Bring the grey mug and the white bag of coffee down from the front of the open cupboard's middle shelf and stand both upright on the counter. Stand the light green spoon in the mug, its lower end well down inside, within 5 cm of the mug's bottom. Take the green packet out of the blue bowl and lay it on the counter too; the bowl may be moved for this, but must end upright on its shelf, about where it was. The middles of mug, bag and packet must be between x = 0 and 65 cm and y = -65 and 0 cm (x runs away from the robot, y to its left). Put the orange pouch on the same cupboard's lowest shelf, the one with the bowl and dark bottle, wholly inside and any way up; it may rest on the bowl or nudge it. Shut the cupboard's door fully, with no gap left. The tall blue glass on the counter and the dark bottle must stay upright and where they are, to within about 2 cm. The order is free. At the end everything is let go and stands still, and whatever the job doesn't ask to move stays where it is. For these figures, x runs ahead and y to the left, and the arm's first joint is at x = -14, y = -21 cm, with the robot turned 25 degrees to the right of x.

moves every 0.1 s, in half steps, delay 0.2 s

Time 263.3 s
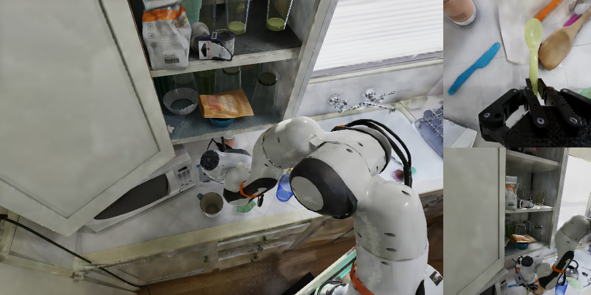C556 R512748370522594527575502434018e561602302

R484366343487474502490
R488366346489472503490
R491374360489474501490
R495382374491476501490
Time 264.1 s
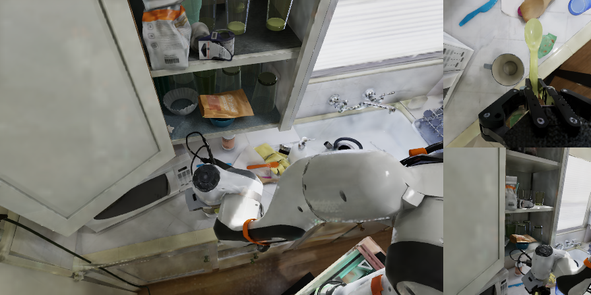C556 R502714329510597520587502451018e574578266

R473458472478512522490
R468470487472518527490
R463484511465528535490
R453492527463536542490
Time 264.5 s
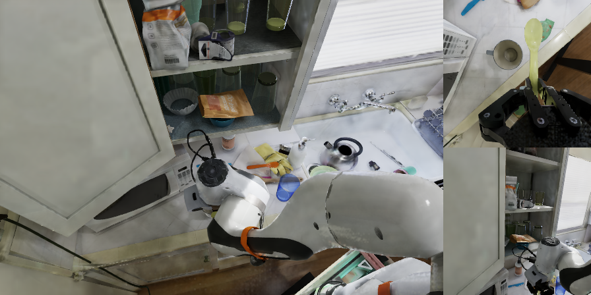C556 R500706322501599512584506447018e579576257

R442496542460544550490
R431502549457548553490
R424506553456548555490
R420510556456548557490
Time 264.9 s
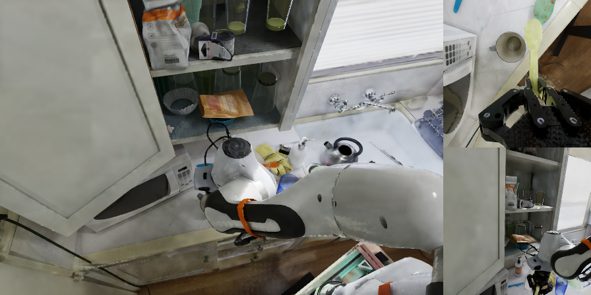C556 R497704325481598497568511428018e580576258

R419510560456548555490
R422510563458548556490
R429508556463540549490
R433504549468532544490
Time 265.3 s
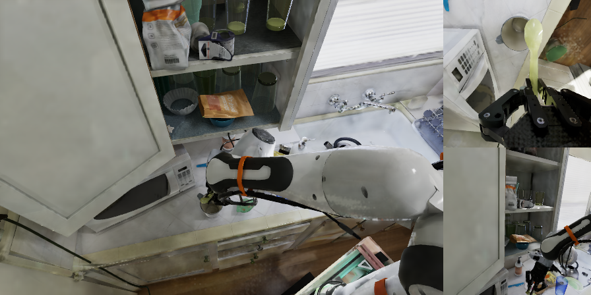C556 R490705331453587486542508409018e578577266

R444498536479518531490
R451494526489508522490
R458490518495500515490
R462488513498498512490
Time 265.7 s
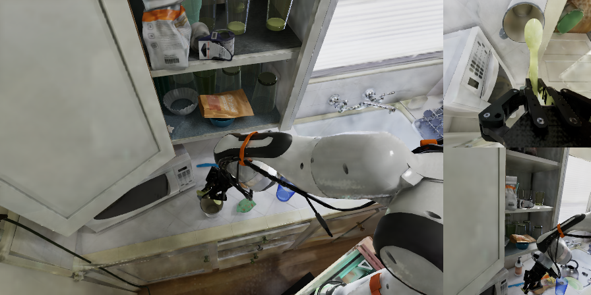C556 R486707336437577485524501403018e575579273

R465488510498496512490
R468490508498496512490
R472496508499496508490
R483500507498498506490
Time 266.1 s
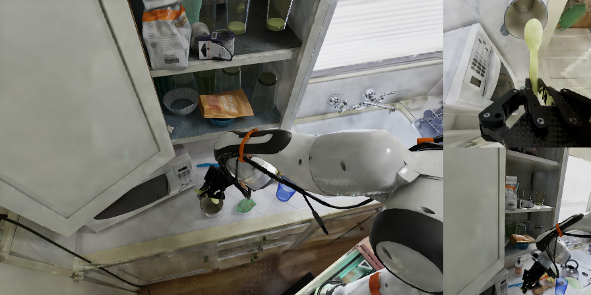C556 R484706337435574485522500403018e575580274

R490504505
R497502501
hold
hold
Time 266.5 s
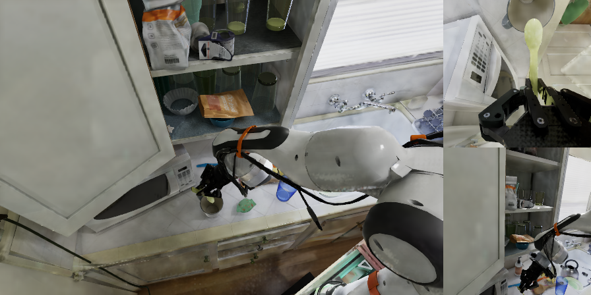C556 R481705338433572483523500403018e574581276

R503496497
R503496497
R503496499
R503496499
R503496499
R503496499
R503496499
R503496499
R503498499
R503498497
R503500497
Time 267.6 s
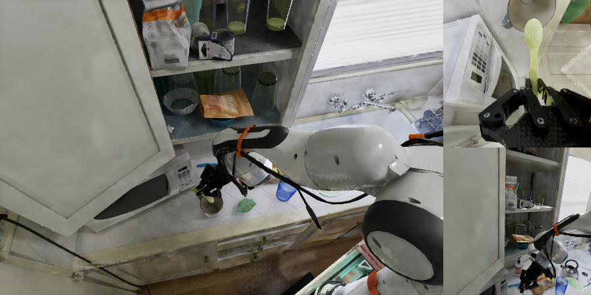C556 R480706338432572483524500403018e574581277

R503500497
R503502497
R503502497
R503502497
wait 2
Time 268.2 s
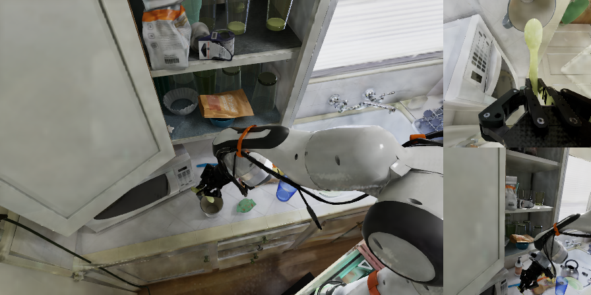C556 R481705338432572483524500403018e574581277

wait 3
R500528500
R500556500
R499584502
R496608505
R492620510
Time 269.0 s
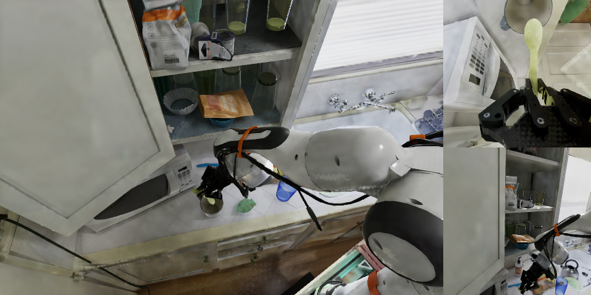C556 R481707337432571483523498403018e574581278

R490624511
R486610516504496499490
R483596520506496500490
R480578521506498500490
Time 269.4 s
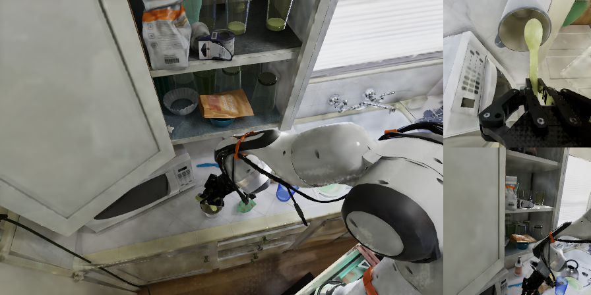C556 R483721335432571482523497403018e570586285

R482568522506498500490
R484550518506498500490
R484538516506498500490
R487528515506498500490
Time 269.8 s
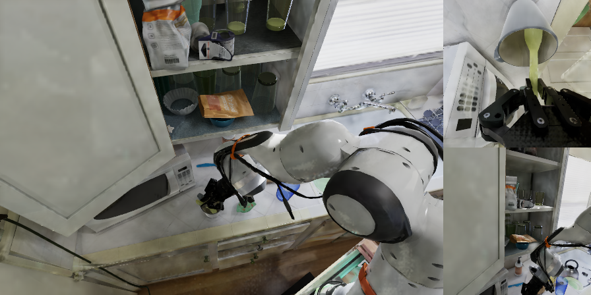C556 R483730336432571482523497403018e567590292

R487522515506498500490
R489522513507498498490
R489522513507498498490
R491520510
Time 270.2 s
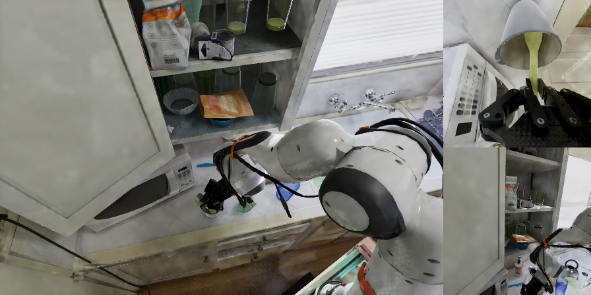C556 R482731336432571482523498403018e566592293

R492516506
R497510503
R499504504
hold
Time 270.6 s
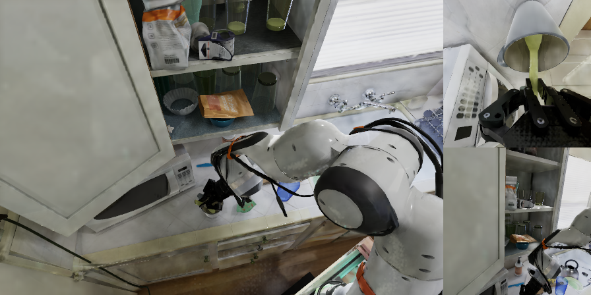C556 R481734337433572483524500403018e565593295

R502496501
R503496499
R503496499
R503496499
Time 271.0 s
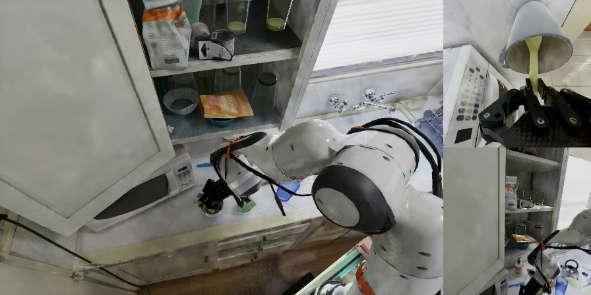C556 R480734338433572483524500403018e565594296

R503496499
R503496499
R503496499
R503496499
R503496499
R503496499
R503496499
R503496497
R503496497
R503498497
R503498497
R503500497
R501500496
hold
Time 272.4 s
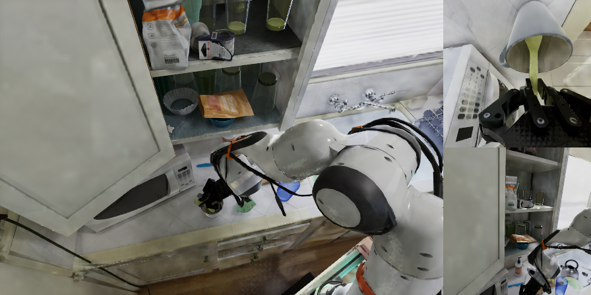C556 R481734338433572484524501403018e565594295

hold
hold
hold
R500500500497500501531
R500500500497500501531
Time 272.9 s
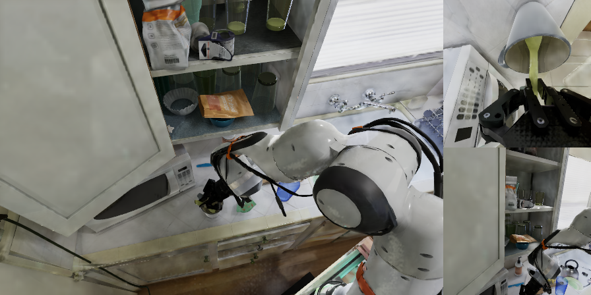C556 R481734338433572484524500403018e565593295

R500500500497500501530
R498498499497500501520
R498498499497500501510
hold
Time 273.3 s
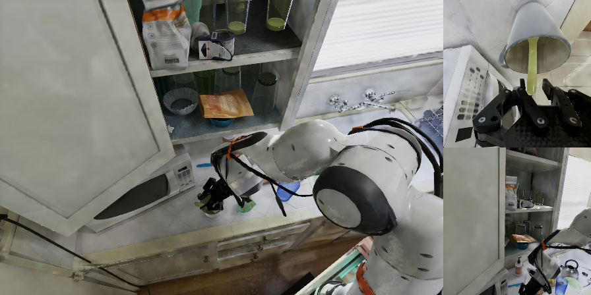C556 R481734338433572484524500403038e565593295

hold
hold
hold
hold
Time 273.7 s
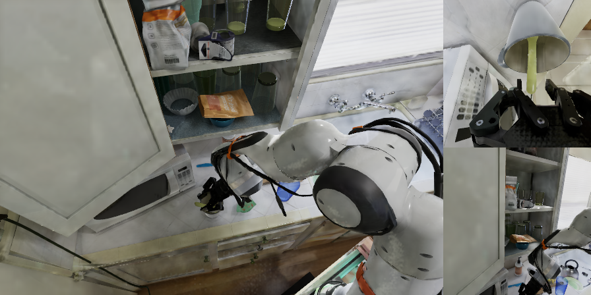C556 R481734338432572483524500403048e565593295

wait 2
R522472505
R543444510
R554402509501502503500
R556368502501504504500
R542334487499506508500
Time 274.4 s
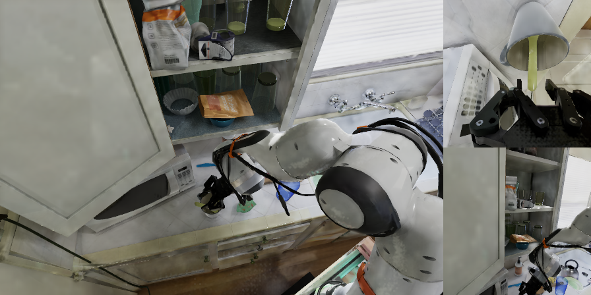C556 R483731339432571483524499403048e567591293

R528310471499508510500
R521296463500508513500
R518290459500508513500
R518290459500510513500
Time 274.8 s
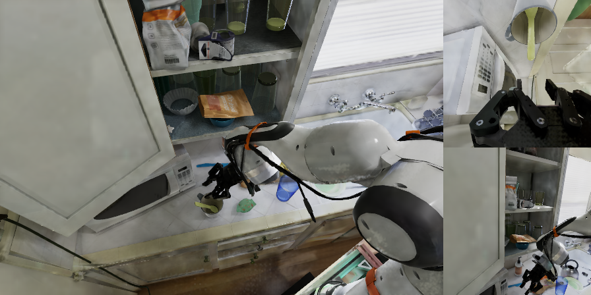C556 R486707341427567485520499402048e575582278

R519292462498510512500
R519296468500512513500
R520300473499512515500
R520304484501514517500
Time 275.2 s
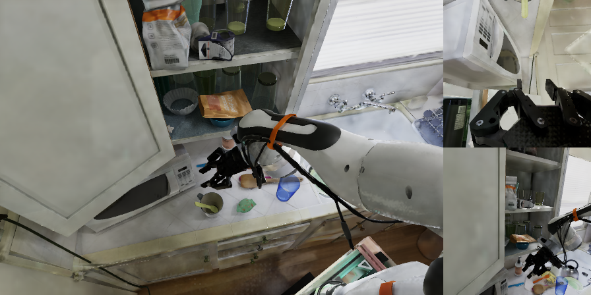C556 R486675337421560487516500401048e585575255

R521308494500516519500
R522314509501520523500
R520318521500522525500
R520320536501526530500
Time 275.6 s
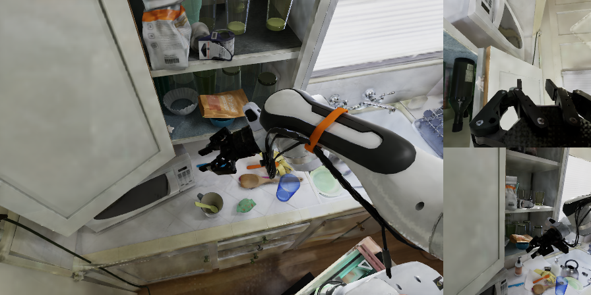C556 R488644335415552493508501400048e594576237

R516320547501528536500
R514322559501528536500
R512326571501528536500
R506334590504528533500
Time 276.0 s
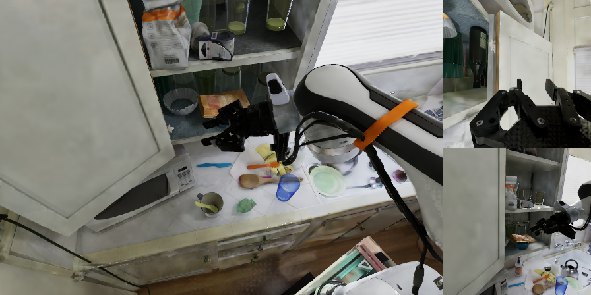C556 R492616338408539504496501400048e599578227

R501340606504528531500
R495344625504526527500
R486346643504526527500
R478350661504524525500
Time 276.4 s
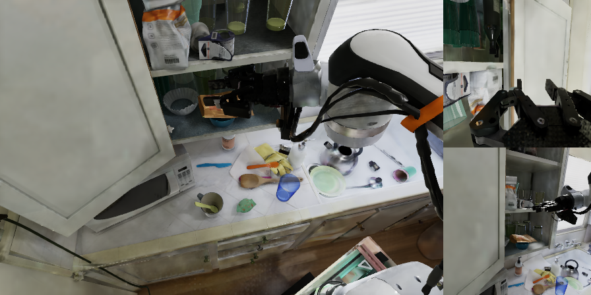C556 R495590347404522516484501401048e600579226

R474356673505522523500
R471378663504520520500
R473396651503518518500
R476434612500512513500
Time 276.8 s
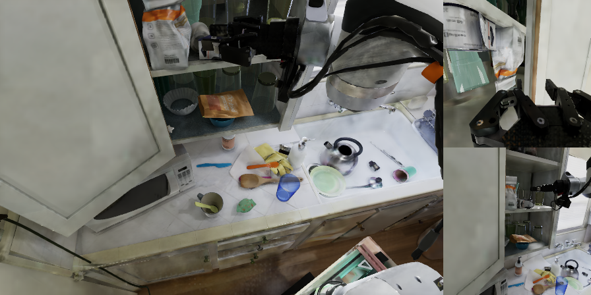C556 R495567363404510527473501404048e597576234

R480464580499508508500
R484486556501506504500
R488494542501506504500
R492498537501506504500
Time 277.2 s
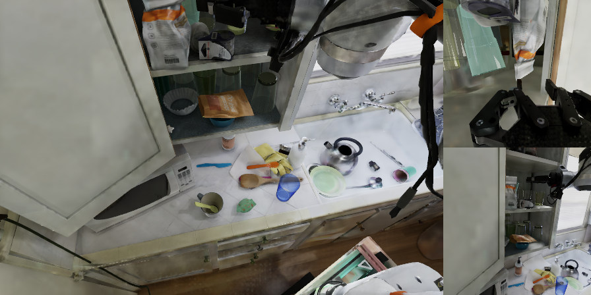C556 R493557374405505530470500405048e593575244

R493498534501506504500
R491502528
R491504522
R492502512
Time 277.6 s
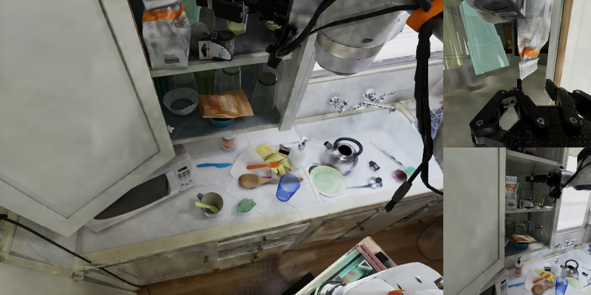C556 R493556377405504532468499405048e592575246

R496500505
hold
R504498495
R504500495
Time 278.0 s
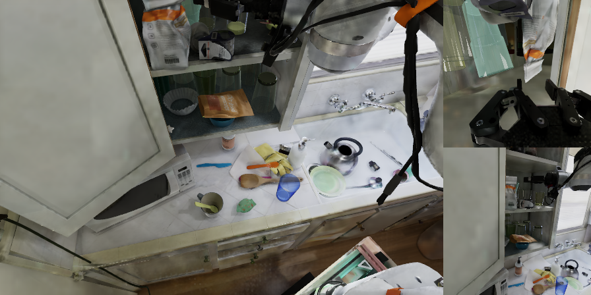C556 R491557380406503533467499406048e591574249

R504500495
R502502494
R502502494
R502502494
R502502494
R502502494
R502502494
R502502494
R501504496
R501504496
R501504498
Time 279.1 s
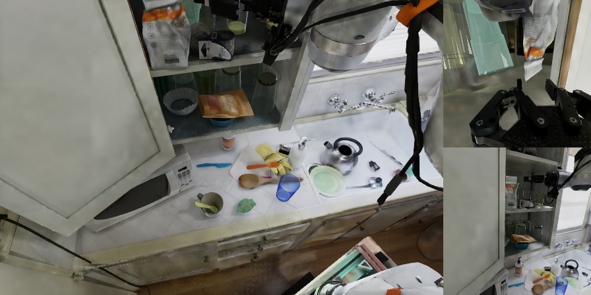C556 R491556379406503533467500406048e591574248

hold
hold
hold
hold
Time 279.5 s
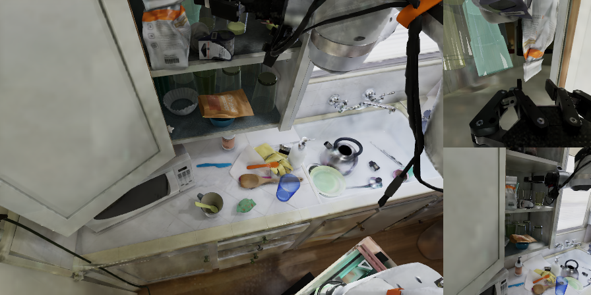C556 R491557379406503533467500406048e591574248

R488498504
R478498510
R466498514
R459498522
R455496529
R451494534
R449492538
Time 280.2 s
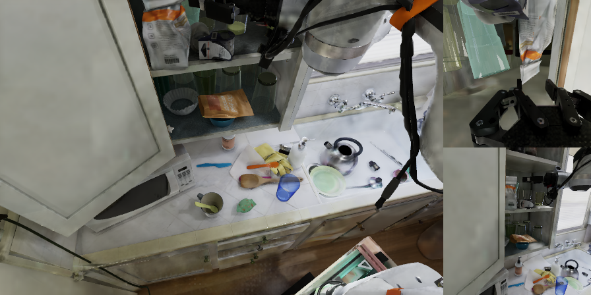C556 R488557378406504533467500405048e591574249

R448490537
R448490537
R446490537
R446490537
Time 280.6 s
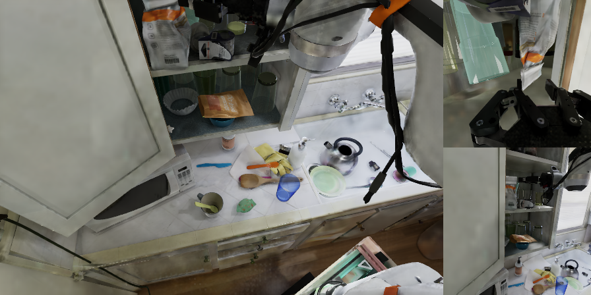C556 R483558380406504533467500405048e589575252

R446490537
R460490533
R472490529
R482492523
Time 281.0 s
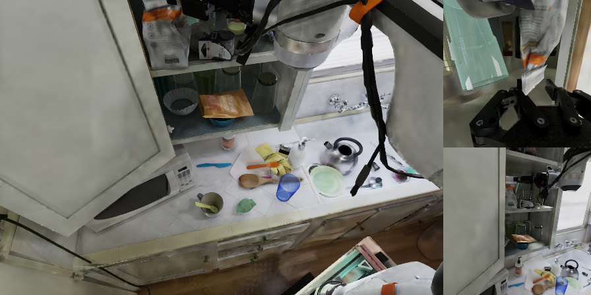C556 R477558382405503532468500405048e586575256

R487492521
R487492519
R489494515
R490498511
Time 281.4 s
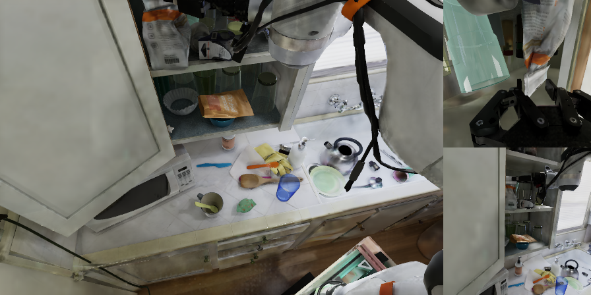C556 R475557384406503533467500405048e585575259

R496502507
hold
hold
R503500497
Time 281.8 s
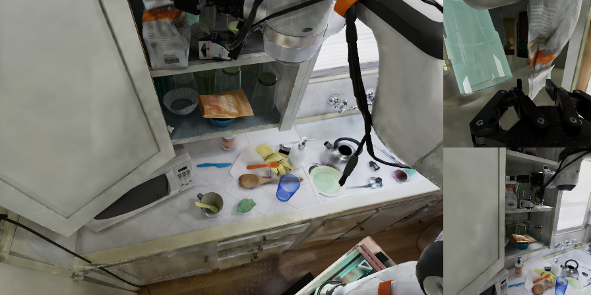C556 R474557386406502533467501406048e584575261

R503500497
R501500496
R501500496
R501500496
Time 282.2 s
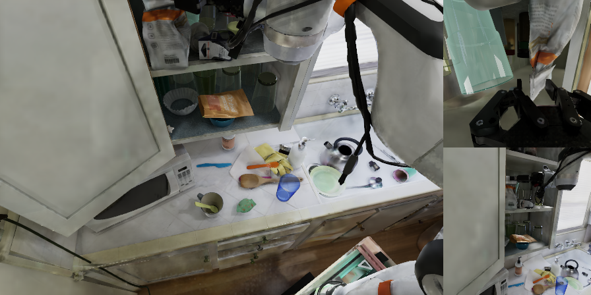C556 R474557386406503533467500406048e584576261

R503500497
R503500497
R503500497
R501500496
R501500496
R501500496
R501502496
R501502496
R501502496
R501504496
R501504498
R501504498499500497460
R501504498499500497460
R501502498500500500460
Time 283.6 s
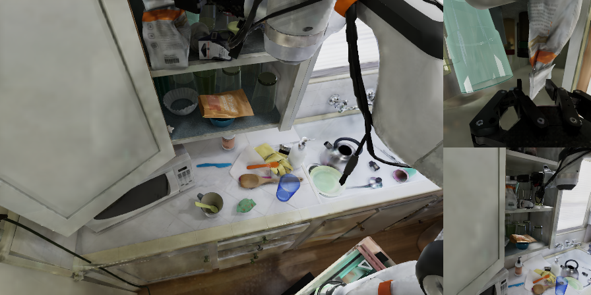C556 R474556386406503533467500406048e584575261

R501502498500500500466
R502502501500500500476
R501502503500500500486
R501502503500500500493
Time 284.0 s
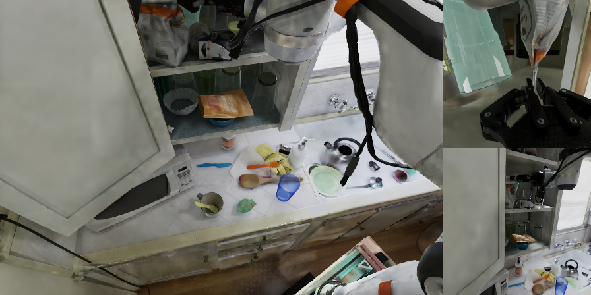C556 R474556385406503533467500406014e585575261

R501502503500500500495
R501502503500500500495
hold
hold
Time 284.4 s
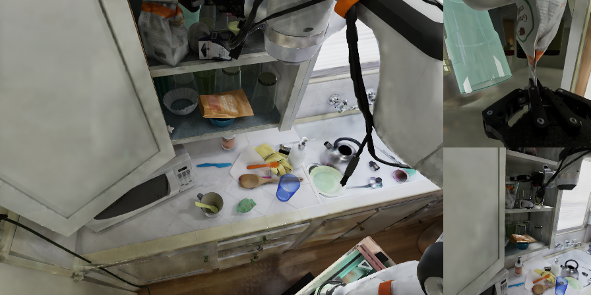C556 R474557385406504533467500406005e585575260

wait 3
R501494490500506500496
R504484480500510500496
R509478461500522500496
R511472442500530500496
R523480406499538497496
R534490378497544497496
R553510353496548494496
